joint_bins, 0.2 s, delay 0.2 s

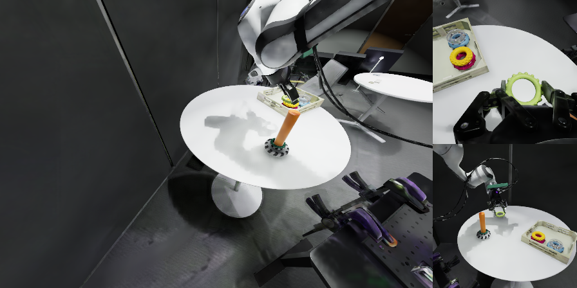R joints 19 37 -4 -88 -32 97 -42, 607 13 186, -23 -65 -72, -94 35 -1, 66. Camera 278 509 437, 63 -29 -72, -42 -91 1

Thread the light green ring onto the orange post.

133 120 132 121 129 125 132 75
